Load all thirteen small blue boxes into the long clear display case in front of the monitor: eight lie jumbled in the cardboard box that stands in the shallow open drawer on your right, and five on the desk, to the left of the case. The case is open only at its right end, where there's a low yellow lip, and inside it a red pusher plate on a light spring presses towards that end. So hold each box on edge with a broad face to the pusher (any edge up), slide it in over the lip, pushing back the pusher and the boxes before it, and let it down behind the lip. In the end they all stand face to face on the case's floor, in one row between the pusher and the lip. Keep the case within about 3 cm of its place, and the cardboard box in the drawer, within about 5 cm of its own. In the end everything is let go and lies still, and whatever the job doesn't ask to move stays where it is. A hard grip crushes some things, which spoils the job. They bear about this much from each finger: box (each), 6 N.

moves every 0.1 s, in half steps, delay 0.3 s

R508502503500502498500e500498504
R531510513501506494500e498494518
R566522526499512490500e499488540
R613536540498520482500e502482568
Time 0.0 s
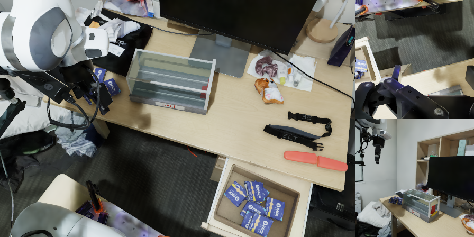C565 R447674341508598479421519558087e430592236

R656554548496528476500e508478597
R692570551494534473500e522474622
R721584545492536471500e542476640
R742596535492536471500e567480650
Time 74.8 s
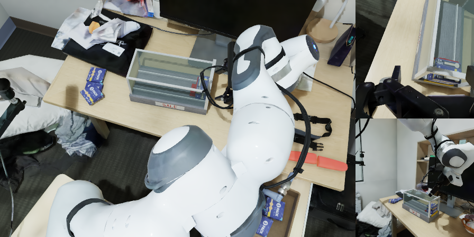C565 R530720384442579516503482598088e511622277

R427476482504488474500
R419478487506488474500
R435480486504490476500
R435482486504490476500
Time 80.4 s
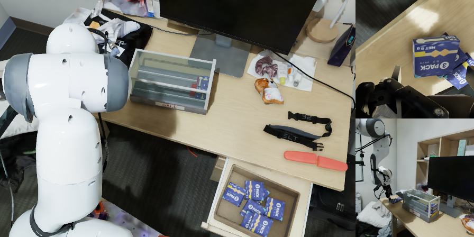C565 R413765404514594530440484578088e451619325

R498494518505500494500
R499500508
hold
hold
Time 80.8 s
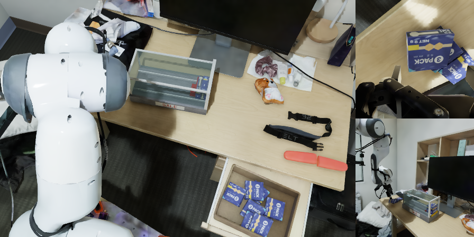C565 R413763408517593533439483578088e450620325

hold
hold
hold
hold
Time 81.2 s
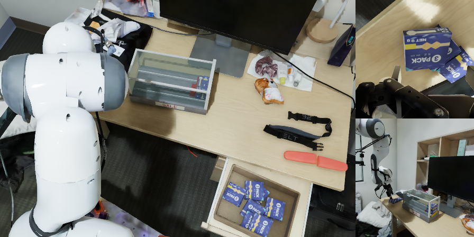C565 R413764408518593533439484578088e450620325

R500514500
R500528502
R502536504
R499540506498500500500
R497536508
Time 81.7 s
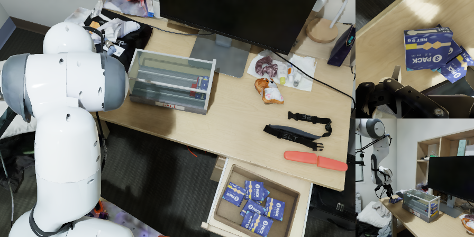C565 R414764408518592534439484578088e450621326

R495530508
R497524508
R497522508
R497516506
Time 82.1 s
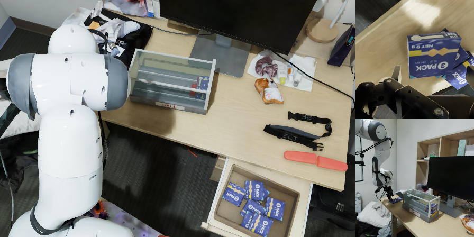C565 R414769408518593533439484578088e450624328

R497514506
R498512504
R498508504
R498506504
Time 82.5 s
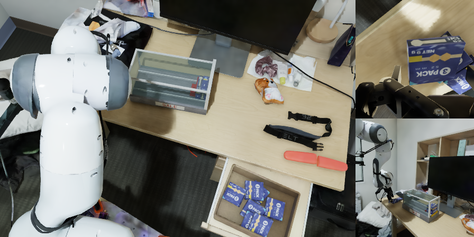C565 R414773409518593532439484578088e450626330

R498504502
R498502502
hold
hold
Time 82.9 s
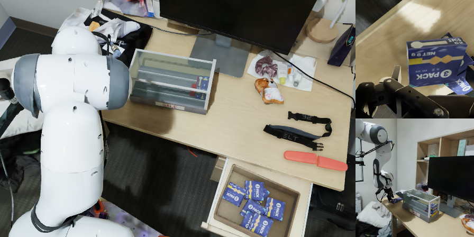C565 R414773409518593533439484578088e450627330

hold
hold
hold
hold
hold
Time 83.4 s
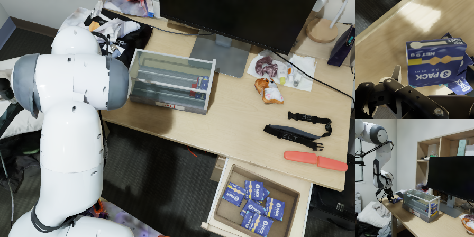C565 R414774410518593533439484578088e450627330

R500500500500500500482
R498500500500500500482
R498500500500500500485
R498500500500500500495
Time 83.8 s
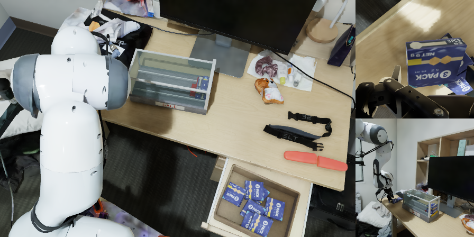C565 R414774410518593533439484578086e449627330

hold
hold
hold
hold
